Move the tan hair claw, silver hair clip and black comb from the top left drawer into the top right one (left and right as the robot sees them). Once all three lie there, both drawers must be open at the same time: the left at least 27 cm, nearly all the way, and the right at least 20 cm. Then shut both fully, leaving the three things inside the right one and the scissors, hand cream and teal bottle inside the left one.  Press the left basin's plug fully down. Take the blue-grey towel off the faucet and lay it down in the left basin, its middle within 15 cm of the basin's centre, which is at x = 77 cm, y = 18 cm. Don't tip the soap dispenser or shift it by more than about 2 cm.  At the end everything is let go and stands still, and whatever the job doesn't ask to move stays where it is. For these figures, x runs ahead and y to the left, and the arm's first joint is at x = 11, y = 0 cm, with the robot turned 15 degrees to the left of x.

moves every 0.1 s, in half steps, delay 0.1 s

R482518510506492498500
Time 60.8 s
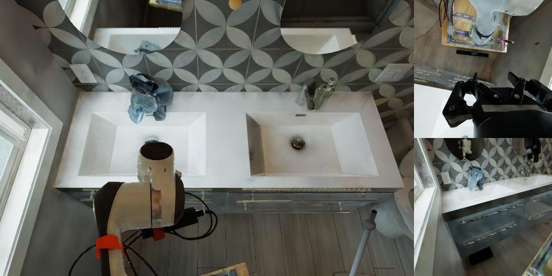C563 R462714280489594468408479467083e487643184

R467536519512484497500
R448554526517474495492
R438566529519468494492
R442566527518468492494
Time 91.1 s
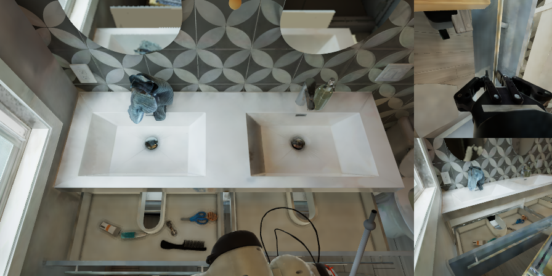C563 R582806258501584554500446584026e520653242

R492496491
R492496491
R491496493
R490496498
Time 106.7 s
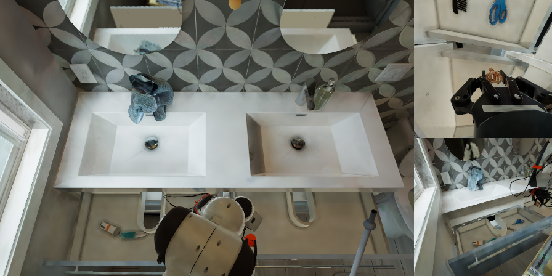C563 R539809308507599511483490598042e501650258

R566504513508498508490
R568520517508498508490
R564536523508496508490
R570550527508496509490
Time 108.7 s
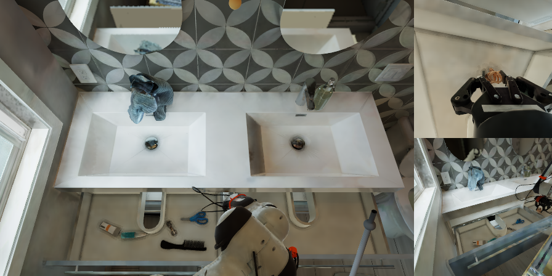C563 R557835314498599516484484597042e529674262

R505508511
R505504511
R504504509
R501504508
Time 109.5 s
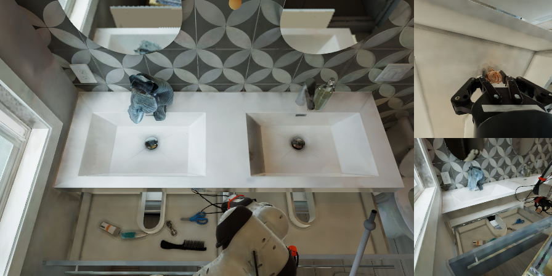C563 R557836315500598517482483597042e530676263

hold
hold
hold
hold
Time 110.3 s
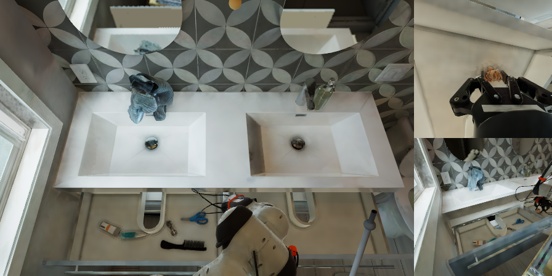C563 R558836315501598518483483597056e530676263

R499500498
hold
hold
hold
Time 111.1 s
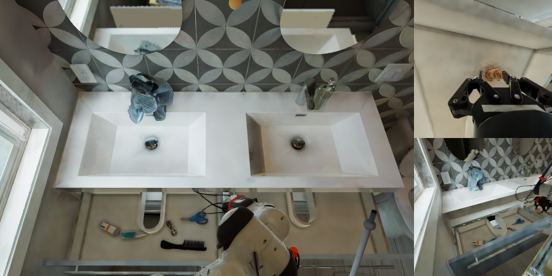C563 R558836315500598518483482597056e530676262

R497448488
R499402477
R498360464
R488342457496496500500
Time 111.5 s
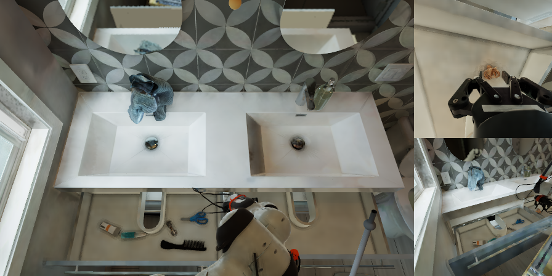C563 R558829315499598519484481597056e527670259

R475340452495494498500
R461360454487482495500
R449384457481470491500
R442402462476460489500
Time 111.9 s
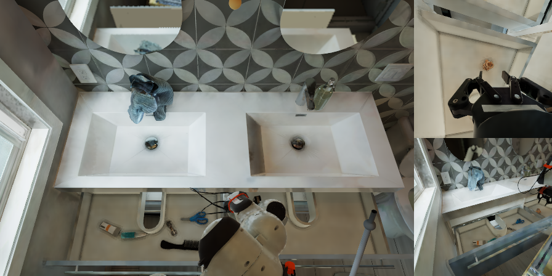C563 R556810311499599515476486596056e516655252

R438410468473456488500
R438414472472456486500
R439414474474456485500
R439414474475456487500
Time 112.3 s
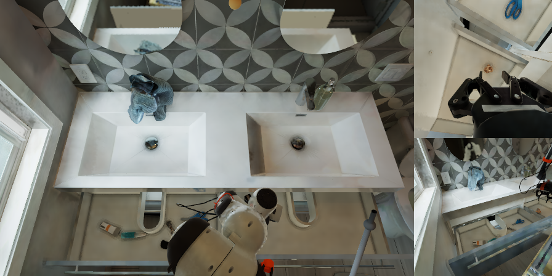C563 R548800308503600500452501588056e502646250

R437416475477458486500
R438422477477458488500
R434428478477458488500
R435438480478456490500
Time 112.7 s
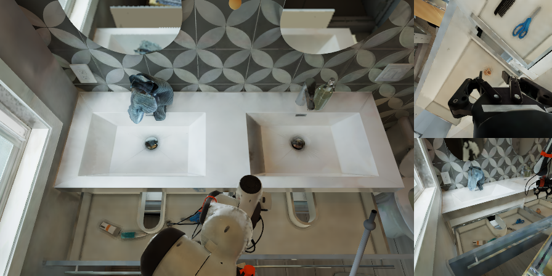C563 R539791305510599488434515573056e492641245

R435444484481454491500
R440456487486452497500
R446464490488448503500
R452470490491446508500
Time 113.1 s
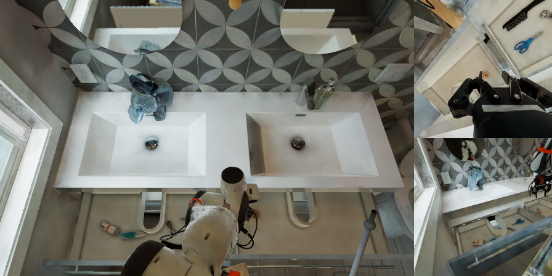C563 R531785304516597482419524554056e486638240

R455472491491444510500
R454476494491444510500
R448476496492444512500
R445478498492444512500
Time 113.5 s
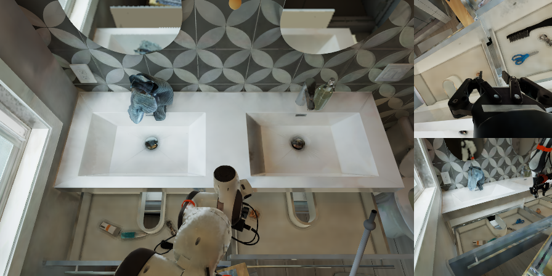C563 R527783303518596480407523529056e484637238

R442480497493444514500
R442482497491444515500
R440484497491444515500
R440484497492444517500
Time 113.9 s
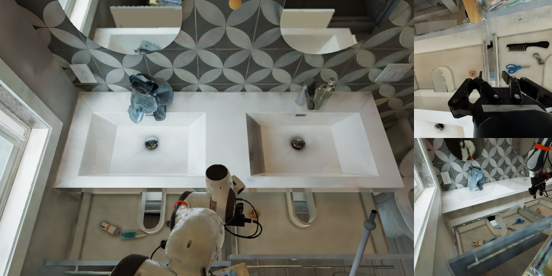C563 R521783302518596479402519501056e481636236

R441486499494446516500
R440488497494446516500
R442488497493446514500
R442490497491444515500
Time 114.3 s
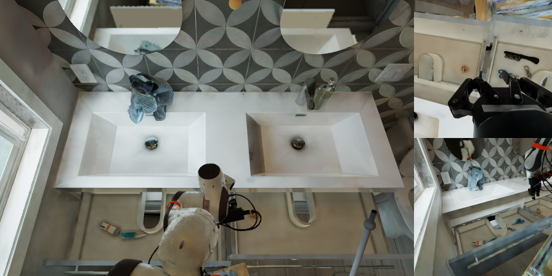C563 R514783302518596479405511471056e480636235

R442492497492444517500
R445494498492444517500
R446496497492446517500
R447498494494446516500
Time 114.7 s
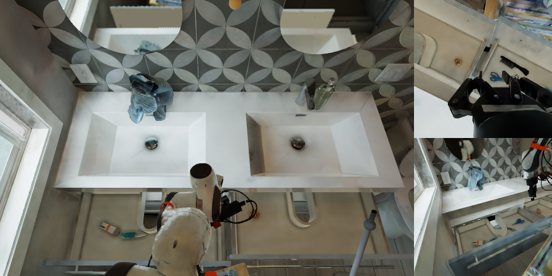C563 R508783302518596478415504448056e478636235

R447500494494446516500
R447502494494446516500
R446504495494446516500
R434518493499446518500
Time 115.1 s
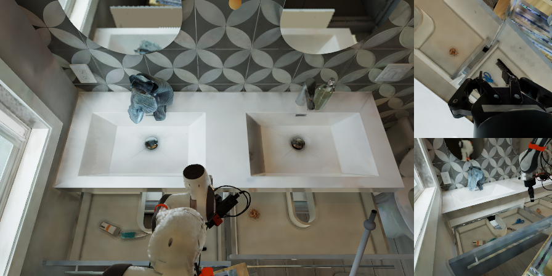C563 R503785300519596478431496427056e477636235

R424534489507446521500
R418552485513448525500
R420564480514450527500
R441550484510464519500
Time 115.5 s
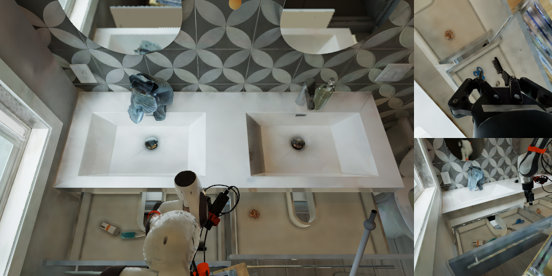C563 R494791298515598484453493412056e477636236

R446556486510464519500
R448564490513462521500
R456556493512468517500
R455564487512466519505
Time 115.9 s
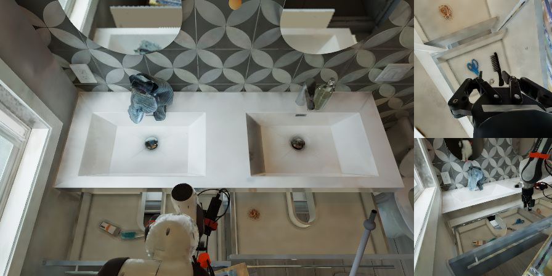C563 R487799294509599490470493405056e478638242

R454568485512462519505
R462556488511468515500
R466562477507474512500
R473566472508480509500
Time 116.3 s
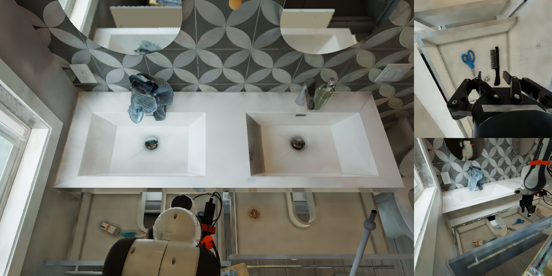C563 R481808291503600494485494401061e480641251

R477566471508482508500
R481562467507488506500
R486554471505492502500
R492544477504496500500
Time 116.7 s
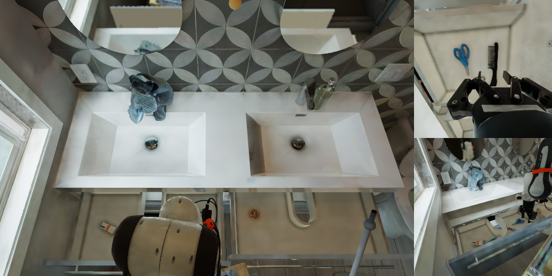C563 R478817285500600495491495401061e480647262

R497536482
R499528487
R503522492
R504518494506500499500
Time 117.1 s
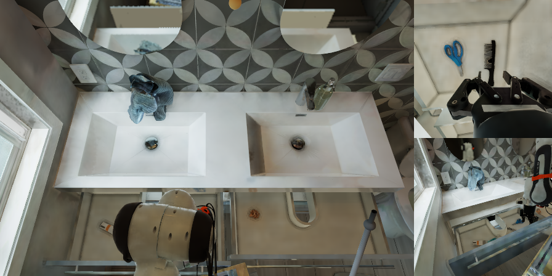C563 R476822281499600494493494400061e477652270

R505514496506500499500
R506514498506500498500
R506512498506500498500
R505508502506500498500
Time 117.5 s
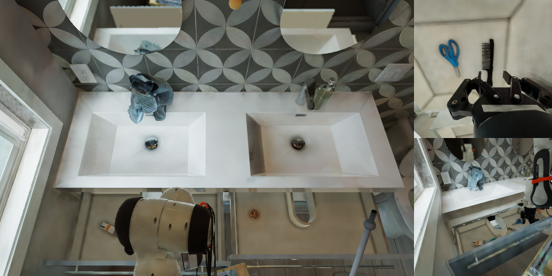C563 R476824279499600494493494400061e477655273

R507504506507500497500
R508500509507500497500
R509498511507500497500
R509498511507500497500
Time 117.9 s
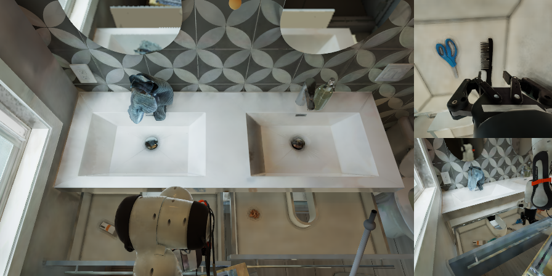C563 R475825278499600494493494400061e476657275

R511496511507500497500
R508496508
R505498502
hold
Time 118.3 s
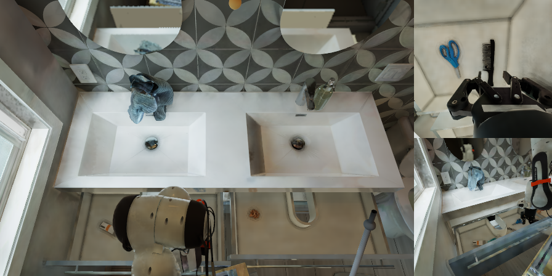C563 R476825280500600497492497400061e474657275

hold
hold
hold
hold
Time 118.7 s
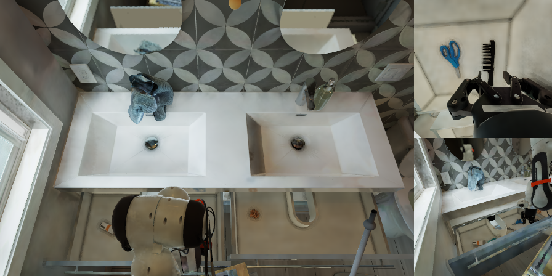C563 R477825279500600498493498400061e474658276

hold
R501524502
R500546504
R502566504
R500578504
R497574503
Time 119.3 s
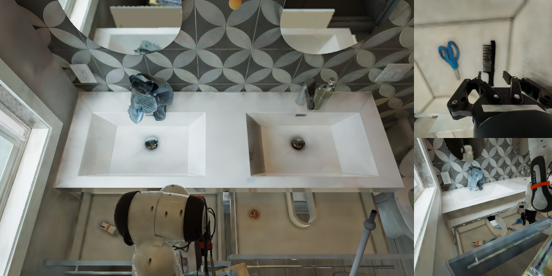C563 R478830279500600498492498400061e473663281

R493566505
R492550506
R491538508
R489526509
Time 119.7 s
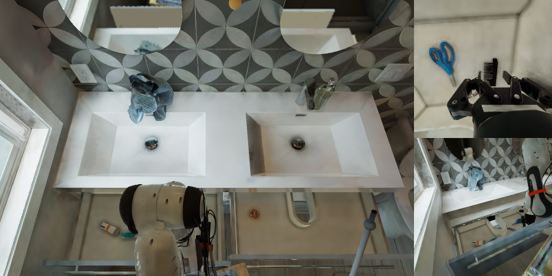C563 R478837279501600497493497400061e472672288

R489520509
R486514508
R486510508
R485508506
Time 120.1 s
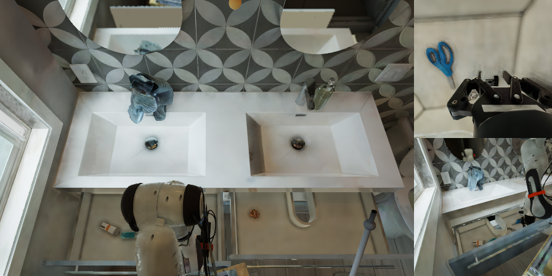C563 R478839279501600497493497400061e472674289

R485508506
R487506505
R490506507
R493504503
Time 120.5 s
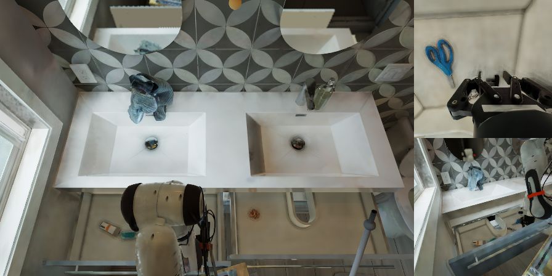C563 R477839279500600498494498400061e472675289

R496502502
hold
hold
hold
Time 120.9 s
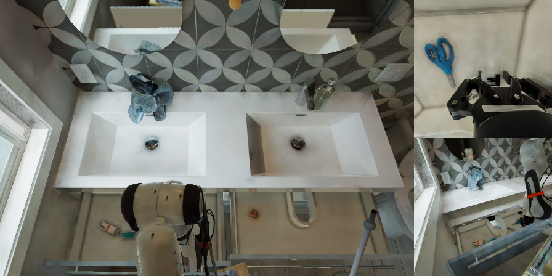C563 R477840280500600498494498400061e471675290

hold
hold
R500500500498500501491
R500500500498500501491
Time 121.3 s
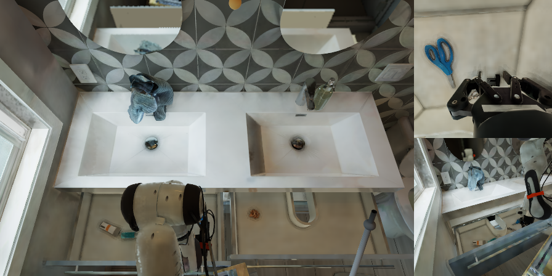C563 R477840280500600498493498400059e472675290

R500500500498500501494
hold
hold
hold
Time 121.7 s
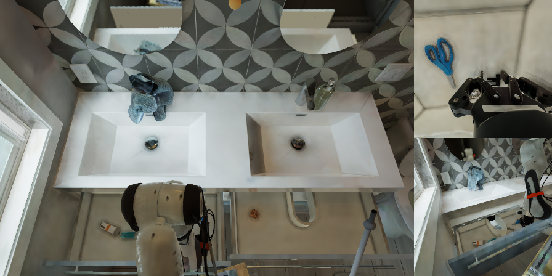C563 R477840280500600497493497400052e472675290

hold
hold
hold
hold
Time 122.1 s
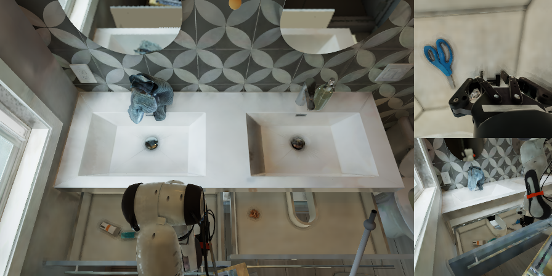C563 R477840280500600497493497400052e472675290

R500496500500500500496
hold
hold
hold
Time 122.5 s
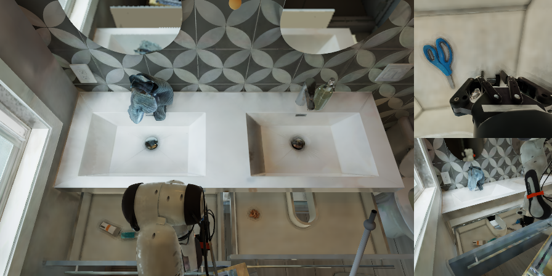C563 R477840280500600497493497400048e472675290

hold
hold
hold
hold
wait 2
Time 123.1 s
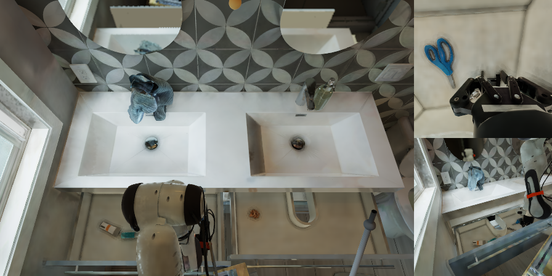C563 R477840280500600497493497400048e472675289

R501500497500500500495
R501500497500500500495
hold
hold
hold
